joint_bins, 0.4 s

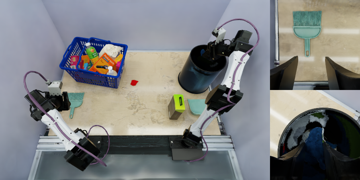R joints -27 112 124 -63 -45 -45, 458 -419 303, 70 44 -56, 55 -84 3, 37. L joints 48 49 49 -55 31 37, 187 406 192, 71 1 -71, 1 -100 0, 55. Camera -163 9 978, 48 -1 -88, 0 -100 1

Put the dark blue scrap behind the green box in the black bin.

127 131 128 129 129 127 92 128 128 128 128 128 128 158
